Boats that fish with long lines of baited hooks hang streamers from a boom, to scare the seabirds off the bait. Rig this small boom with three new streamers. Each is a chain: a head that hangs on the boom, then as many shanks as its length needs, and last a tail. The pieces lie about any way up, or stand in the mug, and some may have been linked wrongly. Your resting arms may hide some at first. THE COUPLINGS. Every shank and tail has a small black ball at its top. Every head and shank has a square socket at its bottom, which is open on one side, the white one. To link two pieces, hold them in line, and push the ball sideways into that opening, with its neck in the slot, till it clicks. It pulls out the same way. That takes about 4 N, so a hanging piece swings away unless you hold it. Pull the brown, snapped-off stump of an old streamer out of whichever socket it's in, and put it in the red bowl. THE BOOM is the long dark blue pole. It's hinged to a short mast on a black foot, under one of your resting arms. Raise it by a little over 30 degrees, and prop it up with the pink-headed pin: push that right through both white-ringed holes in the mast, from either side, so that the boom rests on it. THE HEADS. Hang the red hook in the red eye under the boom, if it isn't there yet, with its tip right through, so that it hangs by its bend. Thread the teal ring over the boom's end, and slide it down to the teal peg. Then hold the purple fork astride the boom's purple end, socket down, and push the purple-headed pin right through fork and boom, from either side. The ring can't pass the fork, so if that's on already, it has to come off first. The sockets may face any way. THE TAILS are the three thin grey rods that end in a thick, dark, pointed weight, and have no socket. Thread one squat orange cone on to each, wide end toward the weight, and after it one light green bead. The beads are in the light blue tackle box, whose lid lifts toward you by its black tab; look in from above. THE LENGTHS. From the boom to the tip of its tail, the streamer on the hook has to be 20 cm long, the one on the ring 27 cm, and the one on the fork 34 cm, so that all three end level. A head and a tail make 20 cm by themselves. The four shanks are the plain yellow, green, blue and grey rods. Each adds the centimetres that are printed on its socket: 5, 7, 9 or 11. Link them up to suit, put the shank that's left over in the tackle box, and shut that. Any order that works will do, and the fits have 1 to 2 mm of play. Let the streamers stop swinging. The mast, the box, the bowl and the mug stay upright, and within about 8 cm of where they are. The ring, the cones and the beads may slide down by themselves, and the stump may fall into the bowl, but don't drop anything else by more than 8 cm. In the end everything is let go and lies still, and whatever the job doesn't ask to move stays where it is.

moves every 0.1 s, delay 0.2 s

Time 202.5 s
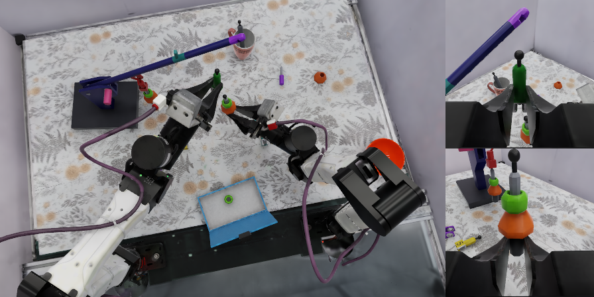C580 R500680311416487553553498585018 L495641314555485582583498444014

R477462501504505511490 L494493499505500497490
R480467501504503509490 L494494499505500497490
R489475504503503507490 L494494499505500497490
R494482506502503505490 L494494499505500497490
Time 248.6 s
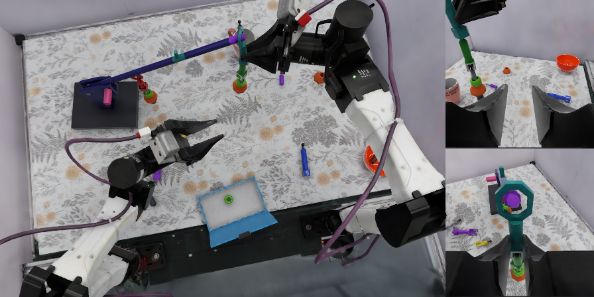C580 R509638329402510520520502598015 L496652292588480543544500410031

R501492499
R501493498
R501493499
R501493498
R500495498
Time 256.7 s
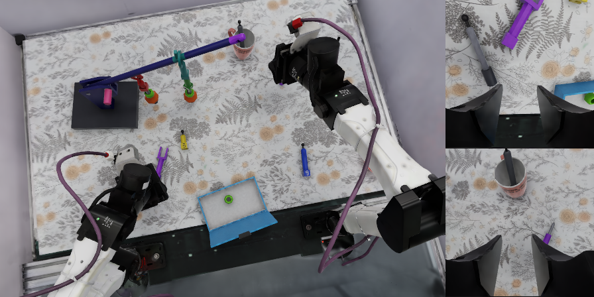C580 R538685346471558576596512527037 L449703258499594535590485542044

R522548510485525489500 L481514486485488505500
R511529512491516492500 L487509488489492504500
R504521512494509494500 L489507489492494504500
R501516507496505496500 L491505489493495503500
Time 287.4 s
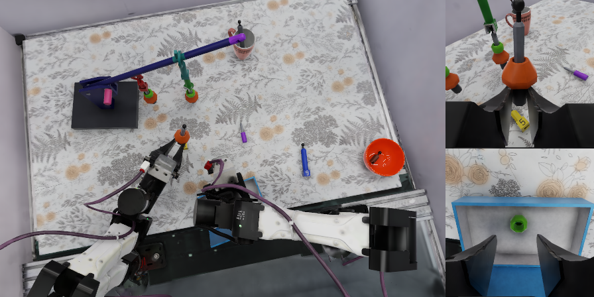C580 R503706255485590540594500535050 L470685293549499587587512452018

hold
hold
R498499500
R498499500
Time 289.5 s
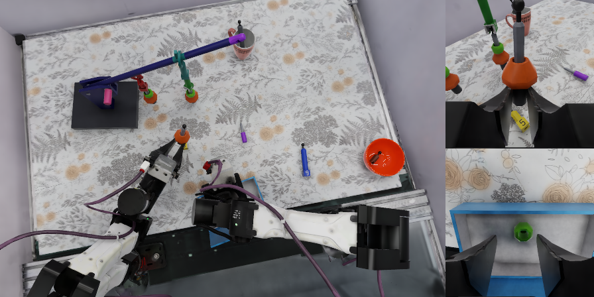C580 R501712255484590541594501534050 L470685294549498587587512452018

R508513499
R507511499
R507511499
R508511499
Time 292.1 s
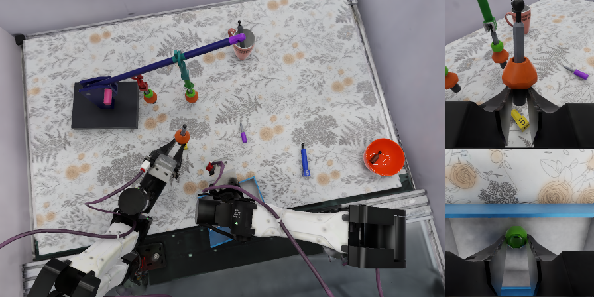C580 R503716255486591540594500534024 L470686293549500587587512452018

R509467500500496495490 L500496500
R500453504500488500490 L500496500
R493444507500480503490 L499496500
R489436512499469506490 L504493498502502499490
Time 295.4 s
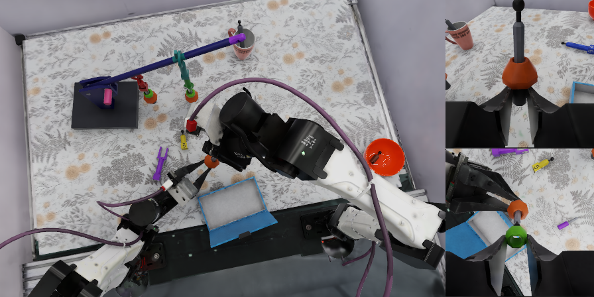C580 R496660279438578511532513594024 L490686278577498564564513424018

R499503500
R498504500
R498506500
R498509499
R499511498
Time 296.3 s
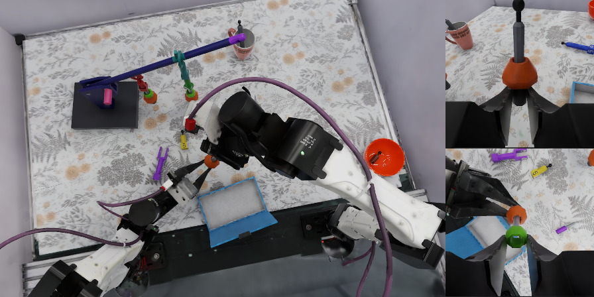C580 R495660280436576512532512594024 L490686278577498564564512424018

R503512495498500497490
R503512495498500497490
R503511495498500497490
R503511495498500497490
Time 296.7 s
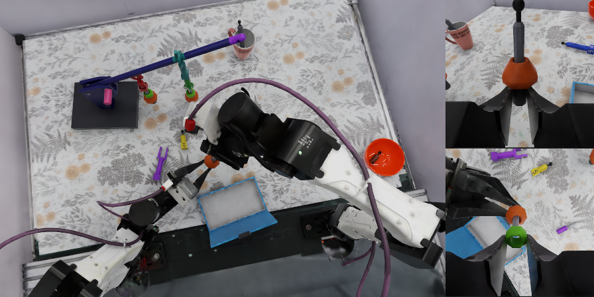C580 R495661280437577511532512594024 L490686278577498564564512424018

R503509495498500497490
R502505497
R501502498
R502501499
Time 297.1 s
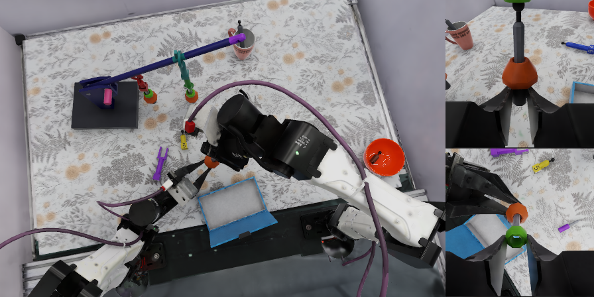C580 R495663279438578510531513594024 L490686278577498564564512424018

R502501500
R502501500
R502501500
R502501500
R502501500
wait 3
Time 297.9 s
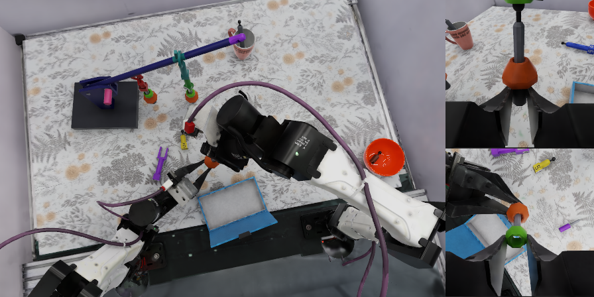C580 R496663279438578510532513594024 L490686278577498564564512424018

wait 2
R499500501
R498501501501500501490
R496502502
R495503502
R494506502
R493508502
R493510502
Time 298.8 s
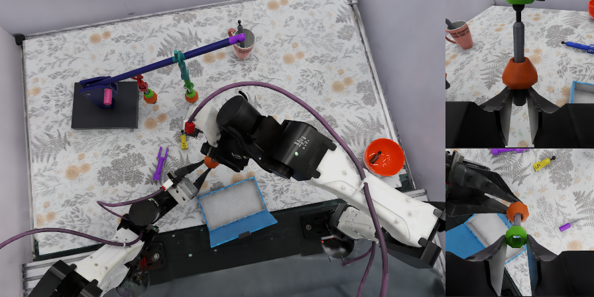C580 R496664279439578510532513594024 L490686278577498564564512424018

R492510501
R493507501
R494507501
R494507501
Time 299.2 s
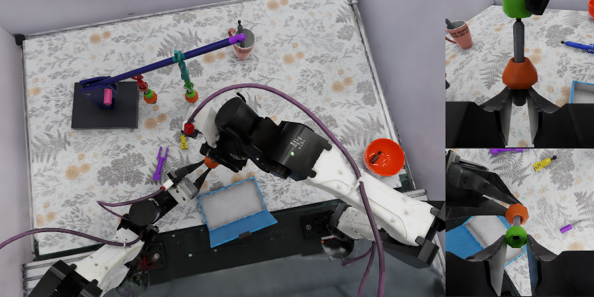C580 R495666279439579510532513594024 L490686278577498564564512424018

R495508500
R496507500500500501490
R497504500 L501498500
R497501500 L501498500
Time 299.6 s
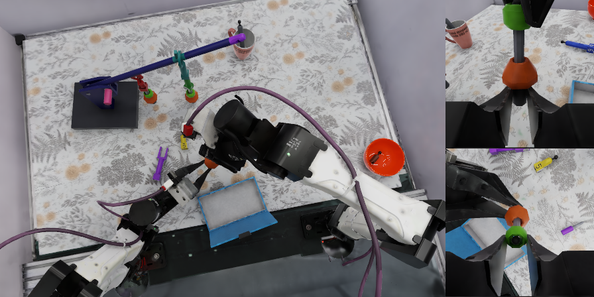C580 R494669279439579509532513594024 L490686278577498564563512424018

R498501500 L501498500
R498501500 L500498501
R498501500 L500498501
R498499500 L500498501
R498499500 L500498501
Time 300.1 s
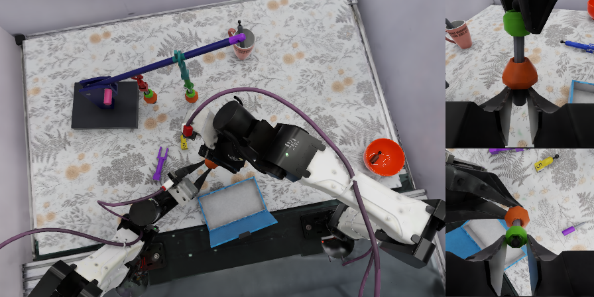C580 R494670279439579509532514594024 L490686278577498564563512424018

R498498500 L500498501
R498498500
R499498501
R499498501
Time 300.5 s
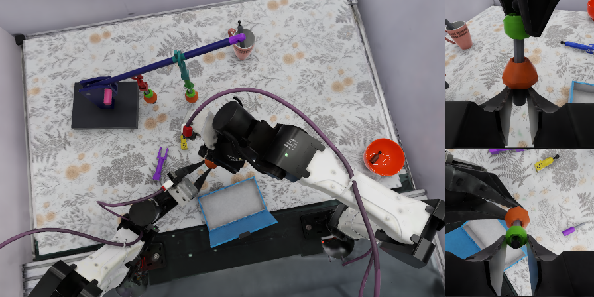C580 R494670279439579509532514594025 L490686278577498564563512424018

R499498501
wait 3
R499501501500500500514
R499503501499500499514
R499502500500500499513
R500500500
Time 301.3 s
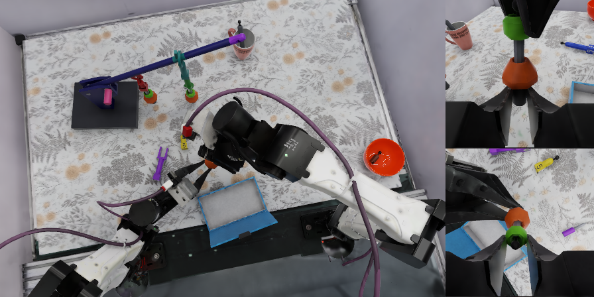C580 R494669279439578510532513594036 L490686278577498564563512424018

R502498499
R505496498
R509494496498500498500
R514492495497501496500
R523492496496506495500
R530490499495511494500
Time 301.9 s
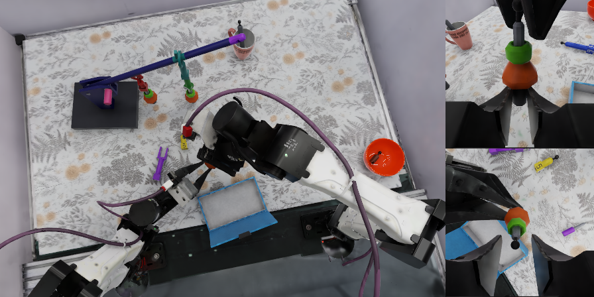C580 R495670279440579509532514594037 L490686278577498564563512424018

R541496504493519493500
R550502507492526492500
R561518507490532489500
R570535504487535485500
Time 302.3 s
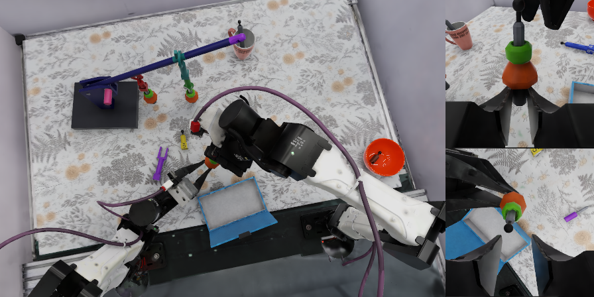C580 R502669280445582513545517588037 L490685278577498564563513424018

R576549503485537482500
R578553504484538481500
R579554504484538481500
R578553505485538481500
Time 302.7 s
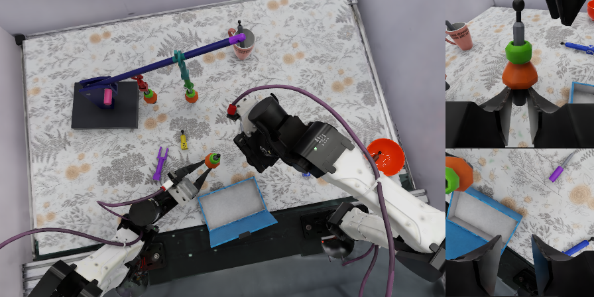C580 R520680282460590518571518568037 L490685278577497564563513424018

R575551503486536482500
R572548502487534482500
R561540499488528485500
R551535498489523487500
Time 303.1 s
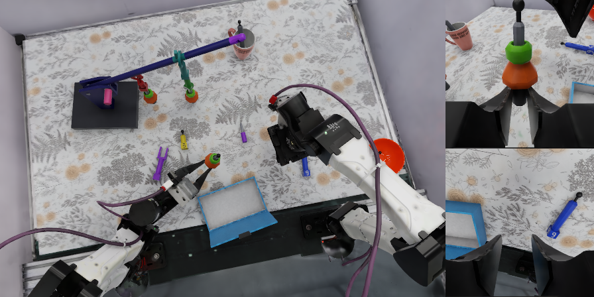C580 R546699284486598513595510529037 L490685278577497564563513424018

R538528494489516490500
R529521491490512492500
R519512491493507495500
R512507492495504496500
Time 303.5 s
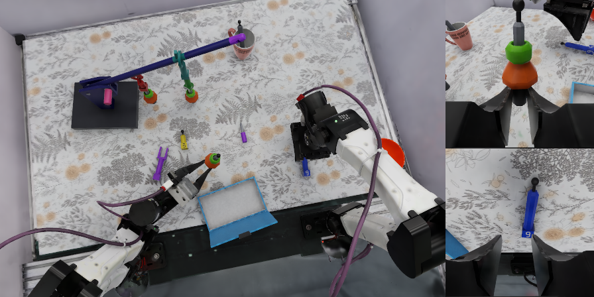C580 R559708284497600505600503508037 L490685278577497564563513424018

R508504492496502497500
R507503492496502497500
R508503491495501497500
R508503491495501497500
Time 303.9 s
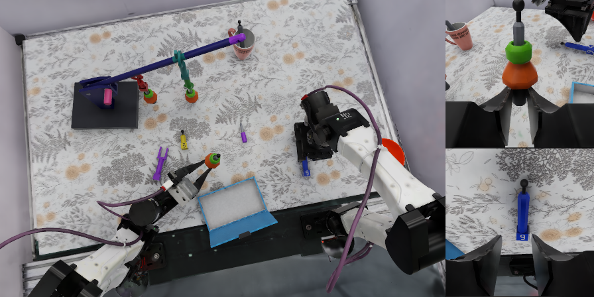C580 R560709284498600505600502506037 L490685278577497564563513424018

R507503492495501497500
R506502493496501497500
R504501493497500498500
R503499494
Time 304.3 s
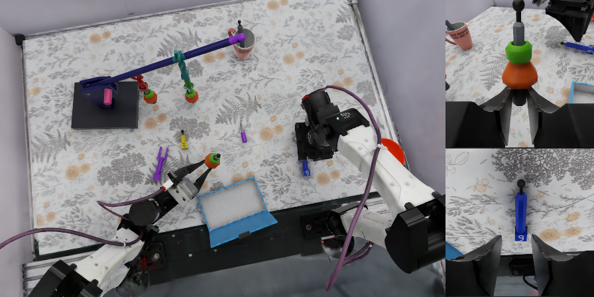C580 R561710284499600503600501505037 L490686278577498564563512424018

R502499496
R501498499
hold
hold
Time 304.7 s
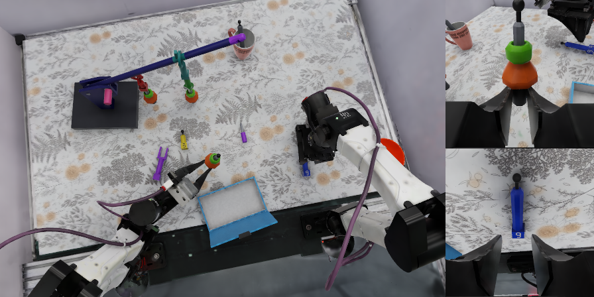C580 R562710282500600501600499505037 L490686278577498564563512424018

R499499501
R499499501
R499499502
R499499502
R499499501
R499499501
R499499501
R499499501
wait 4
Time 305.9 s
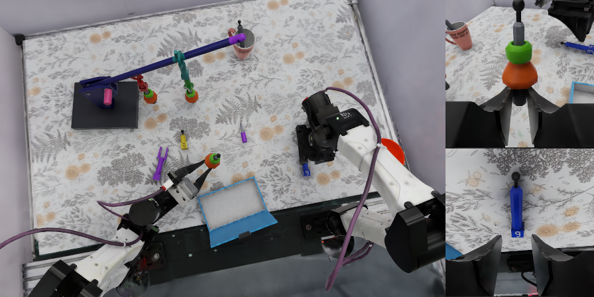C580 R562709282500600501600500505037 L490686278577498564563512424018

hold
R499502503
R498504504501500501500
R497509507503499501500
R496513509504499501500
R497518507
R498521506
R499522503500500500500
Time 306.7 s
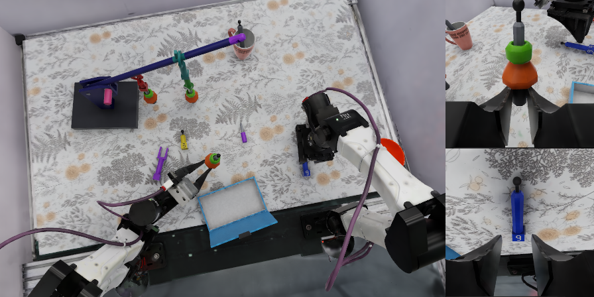C580 R561711283499600504600500505037 L490686278577498564563512424018

R500522500498500499500
R501519498497500499500
R502517496497500499500
R501512497497500499500
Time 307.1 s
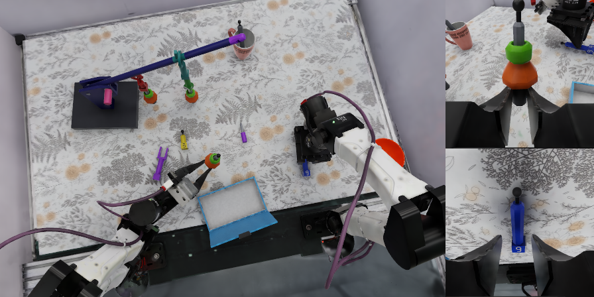C580 R562716283500600503600500505037 L490686278577498564563512424018

R501509498
R500507500
R500506500
R500506499
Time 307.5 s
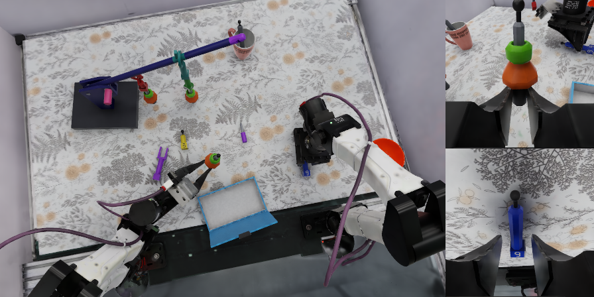C580 R562718282500600502600500505037 L490686278577498564563512424018

R500506499
R500505499
R500503499
hold
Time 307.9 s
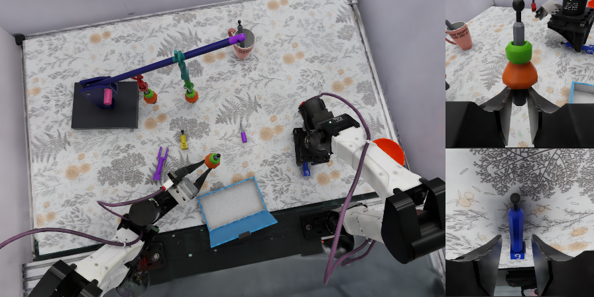C580 R562719282500600501600500505037 L490686278577498564563512424018

hold
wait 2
R501500499
R501500499500499500462
R500500499500499500462
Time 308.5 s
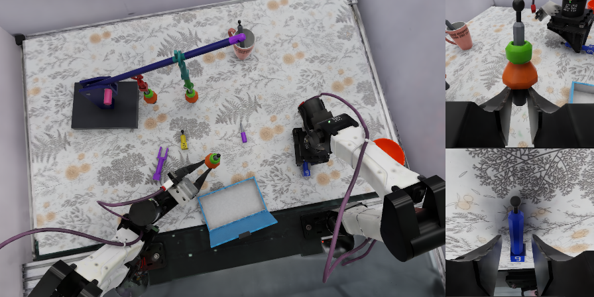C580 R562719282500600501600500505037 L490686278577498564563512424018

R500500500500500500476
R500500500500500500486
R500500500500500500486
R500500500500500500486
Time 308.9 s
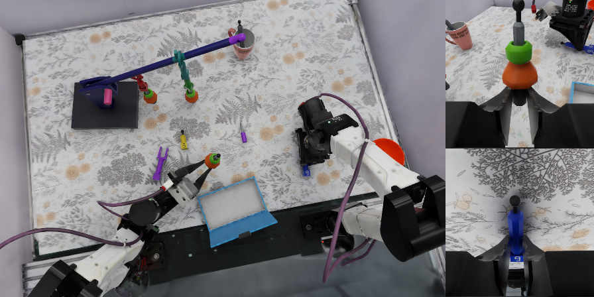C580 R562720282500600501600500505014 L490686278577498564563512424018

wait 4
R501498498 L505498497499505499490
R502496496498500499490 L510496494497509498490
R501489493497499500490 L523482489495520493490
R500482489497498501490 L533470484493530489490
R494468489500494506490 L537453487494535485490
R485455492505489511490 L538443489495538483490
R470440499515482520490 L532446496497532485490
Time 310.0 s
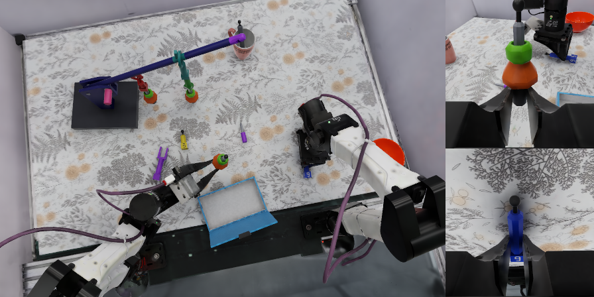C580 R563718279501600498600499506014 L499677277588492547547505412017

R459430504521477527490 L527449502500526487490
R450421503528472533490 L517465505501517492490
R446414502532469536490 L511478508501510495490
R443408499536467539490 L504490506500504497490
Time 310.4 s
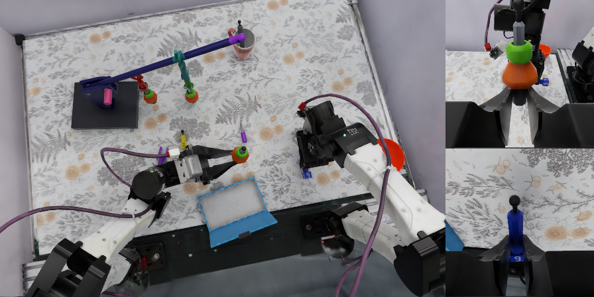C580 R556704280484598513597513521014 L509663279595480523524499403018

R440402499538465540490 L500496505
R439395499541464542490 L498498503
R438388499544463543490 L497498502
R440382495547463544490 L497498503
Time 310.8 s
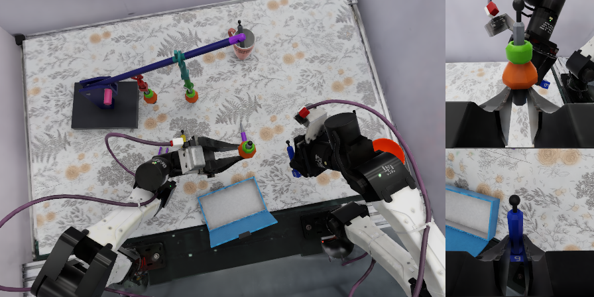C580 R540678279442575533575532558015 L512659281596477517518499402018

R443376491549463544490 L497499503
R448377488548465542490 L497499503
R454379486548468540490 L497499503
R461397486541473534490 L498499502
